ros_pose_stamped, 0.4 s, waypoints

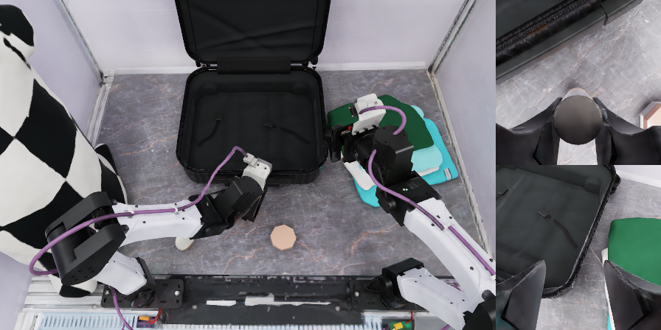R 327 -178 240, 90 35 -26, 36 -93 0, 61. L 231 33 71, 66 -37 -65, -49 -87 -1, 29. Camera -171 5 969, 49 4 -87, 1 -100 -4
right_pose: {position: {x: 0.3273, y: -0.1780, z: 0.2397}, orientation: {x: -0.780, y: -0.145, z: -0.598, w: 0.113}}
right_gripper: {position: 0.0607}
left_pose: {position: {x: 0.2310, y: 0.0330, z: 0.0708}, orientation: {x: 0.878, y: -0.234, z: 0.406, w: 0.101}}
left_gripper: {position: 0.0295}

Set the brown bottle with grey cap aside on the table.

right_pose: {position: {x: 0.3272, y: -0.1780, z: 0.2397}, orientation: {x: -0.780, y: -0.145, z: -0.598, w: 0.113}}
right_gripper: {position: 0.0601}
left_pose: {position: {x: 0.2319, y: 0.0322, z: 0.0812}, orientation: {x: 0.877, y: -0.232, z: 0.407, w: 0.105}}
left_gripper: {position: 0.0000}
